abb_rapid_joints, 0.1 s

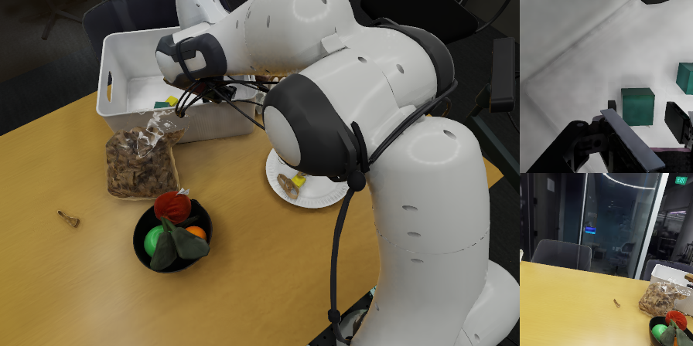R joints -10 34 1 -93 -1 128 58, 682 -116 40, 1 -1 -100, 92 38 0, 48. Camera 127 204 763, 37 -32 -87, -66 -75 0
MoveAbsJ [-10.1,33.6,0.5,-92.9,-0.7,128.1,58.5], vmax, fine, tool0;
g_MoveTo 48.0;

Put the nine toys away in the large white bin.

MoveAbsJ [-10.3,26.9,0.5,-93.8,-0.5,121.8,58.3], vmax, fine, tool0;
g_MoveTo 46.8;
